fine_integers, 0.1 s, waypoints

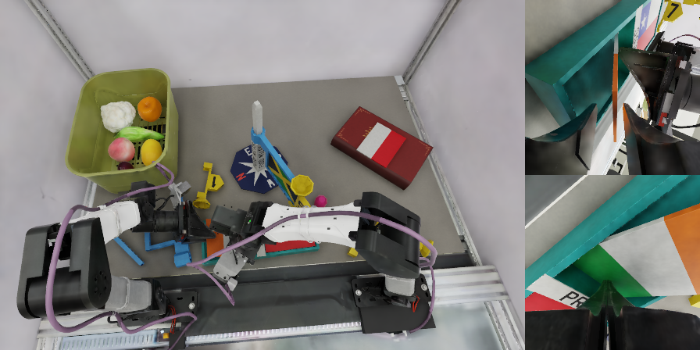R 165 62 31, 0 21 -98, 54 82 17, 0. L 173 171 62, 6 -87 -48, 2 -48 88, 30. Camera -33 32 816, 45 -3 -89, -7 -100 -1
16483,6241,3066,-8660,-29396,-3034,0,17291,17071,6215,20730,544,527,3024

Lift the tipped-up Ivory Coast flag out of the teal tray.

16267,6120,2713,-8614,-29457,-2943,0,16483,16473,6394,20330,650,355,2996
